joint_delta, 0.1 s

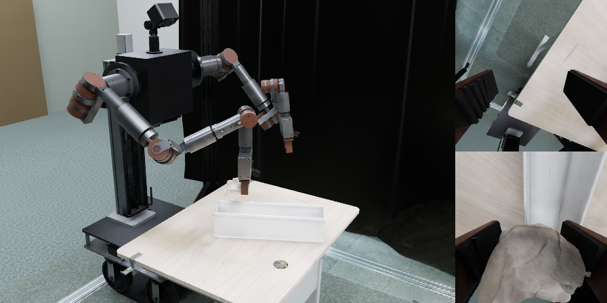R joints -35 83 61 -69 32 115 11, 514 -152 163, 1 0 -100, 48 -88 0, 59. L joints -125 -75 132 -115 -33 122 -101, 468 285 184, 16 0 -99, 55 -83 9, 72. Camera 1332 -1479 874, -53 78 -34, 83 56 0

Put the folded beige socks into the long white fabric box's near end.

R483460510479513498488497
